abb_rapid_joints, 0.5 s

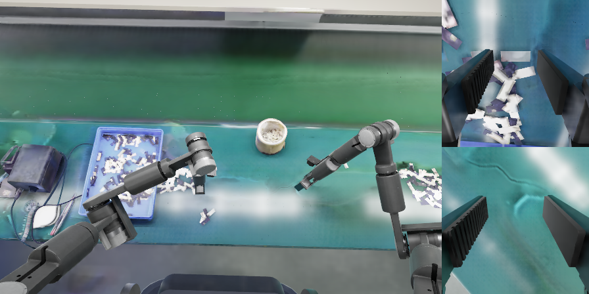R joints -57 64 76 -96 55 115 -19, 468 -275 64, -3 32 -95, 72 -65 -24, 52. L joints -129 -101 153 -84 -31 109 15, 460 78 32, 0 1 -100, -100 -8 0, 42. Camera 20 2 1193, 45 1 -89, 3 -100 1
T_ROB_R: MoveAbsJ [-57.2,63.9,76.3,-95.9,54.8,115.3,-19.1], vmax, fine, tool0;
T_ROB_R: g_MoveTo 52.0;
T_ROB_L: MoveAbsJ [-128.8,-100.6,152.8,-83.6,-31.1,109.4,15.1], vmax, fine, tool0;
T_ROB_L: g_MoveTo 42.3;

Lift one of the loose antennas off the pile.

T_ROB_R: MoveAbsJ [-56.8,63.4,75.4,-95.4,55.9,114.2,-20.2], vmax, fine, tool0;
T_ROB_R: g_MoveTo 51.9;
T_ROB_L: MoveAbsJ [-127.8,-101.4,151.7,-83.1,-29.5,109.7,16.0], vmax, fine, tool0;
T_ROB_L: g_MoveTo 41.9;
